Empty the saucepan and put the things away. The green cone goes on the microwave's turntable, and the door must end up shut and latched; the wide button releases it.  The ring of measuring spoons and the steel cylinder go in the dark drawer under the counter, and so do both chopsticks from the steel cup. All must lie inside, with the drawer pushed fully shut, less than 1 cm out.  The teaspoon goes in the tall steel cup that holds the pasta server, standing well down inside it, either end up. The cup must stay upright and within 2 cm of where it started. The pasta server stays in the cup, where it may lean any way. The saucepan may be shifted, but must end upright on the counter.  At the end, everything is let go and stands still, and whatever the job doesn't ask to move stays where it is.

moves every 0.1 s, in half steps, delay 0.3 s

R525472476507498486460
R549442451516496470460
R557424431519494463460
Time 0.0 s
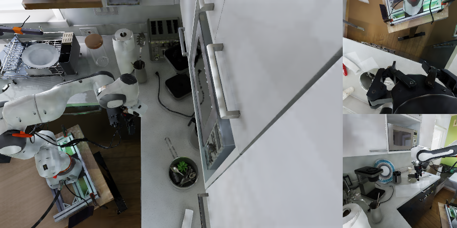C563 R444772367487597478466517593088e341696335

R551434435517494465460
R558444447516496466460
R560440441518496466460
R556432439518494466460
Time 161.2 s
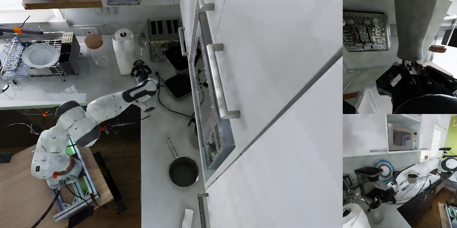C563 R449782492475493597403498475033e399722352

hold
hold
hold
hold
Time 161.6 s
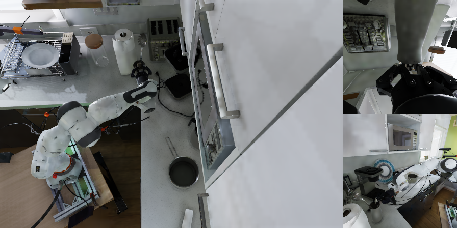C563 R449784491475493597403499475033e400723352

hold
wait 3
R500500500500498500514
R500500500500500500509
R500500500500500500509
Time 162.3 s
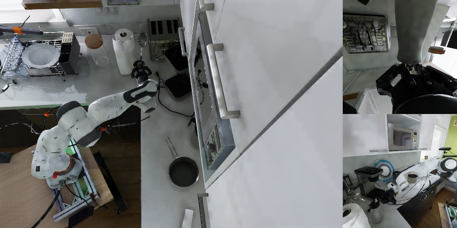C563 R449784491475493597403499475033e400723352

hold
hold
hold
hold
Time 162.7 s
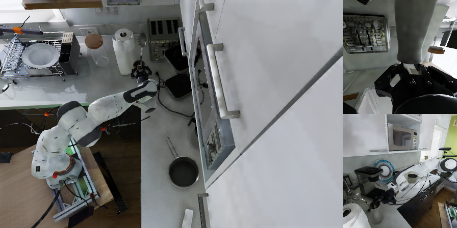C563 R448784491474493596403498474042e400723352

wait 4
R504488485
R508476473
R513466451497500499540
R511466440494498499540
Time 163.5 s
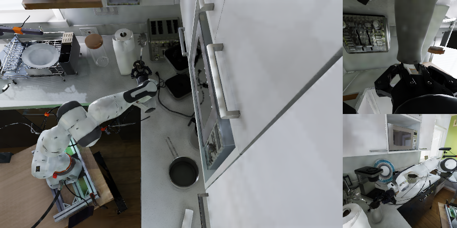C563 R449784491475493597403499475042e398722351

R507472445493498500540
R509456451483498497533
R508440454471498493524
R509420451466498492516
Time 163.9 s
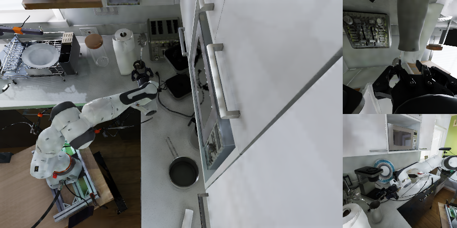C563 R452777480475496597403499475063e392715348

R509422451466500492507
R505468471482500498500
R503496491
R498514501
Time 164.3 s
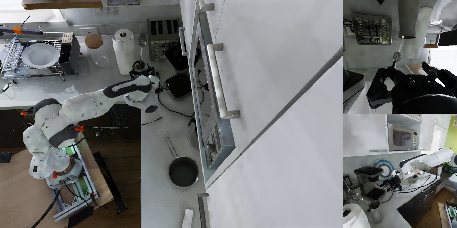C563 R454762471475519595403500475087e380707346

hold
R500492500
R498496501
hold
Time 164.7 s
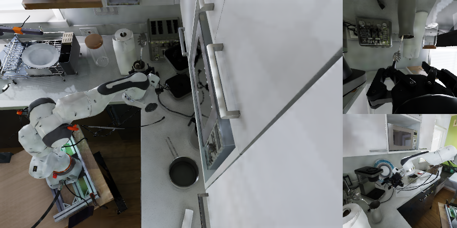C563 R454762470475520595403499475087e377705346

hold
hold
hold
hold
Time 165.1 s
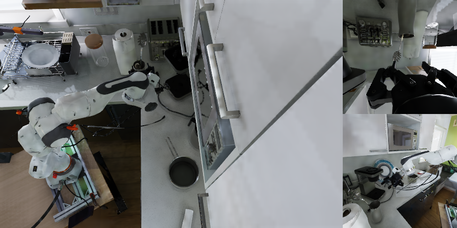C563 R454762470475520595403498475087e377705346

hold
hold
hold
hold
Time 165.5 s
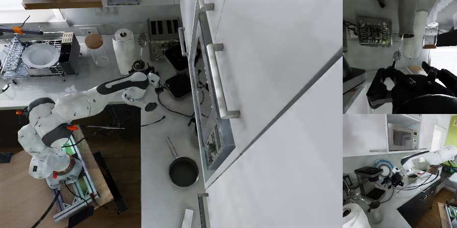C563 R454762470475520595403498475087e377705346

hold
hold
hold
hold
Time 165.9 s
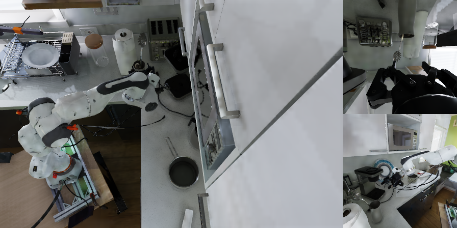C563 R454762470475520595403499475087e377705346

hold
hold
hold
hold
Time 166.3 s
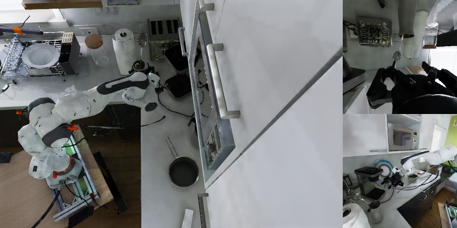C563 R454762470475520595403499475087e377705346

done
